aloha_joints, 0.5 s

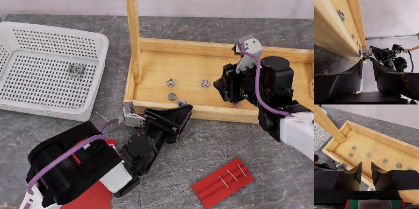R joints 11 98 53 17 -17 -3, 445 -160 110, 77 48 -43, 48 -87 -11, 29. L joints -49 131 46 84 -22 -89, 368 -64 77, 90 -44 -2, 1 -2 100, 31. Camera -23 -3 841, 47 2 -88, 3 -100 0
[-0.851, 2.279, 0.805, 1.461, -0.391, -1.553, 0.37, 0.186, 1.707, 0.926, 0.297, -0.304, -0.052, 0.34]

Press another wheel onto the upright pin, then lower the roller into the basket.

[-0.851, 2.279, 0.805, 1.461, -0.391, -1.553, 0.00, 0.132, 1.915, 1.308, -0.181, -0.176, -0.073, 0.47]
